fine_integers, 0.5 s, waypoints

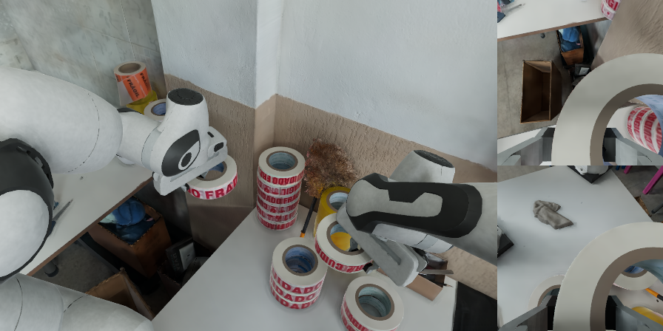R 330 -147 239, -18 22 -96, 72 70 3, 33. L 425 292 282, 13 11 -98, 83 -55 5, 37. Camera -126 -6 873, 73 19 -66, 26 -97 0
33049,-14744,23889,-11186,-26558,-1988,3348,42519,29247,28160,-27173,-14725,-2616,3666

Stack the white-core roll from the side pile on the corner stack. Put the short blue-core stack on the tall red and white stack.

39406,4808,31364,-18462,-22319,-2735,0,51941,49253,31103,-27504,-14444,-2788,0
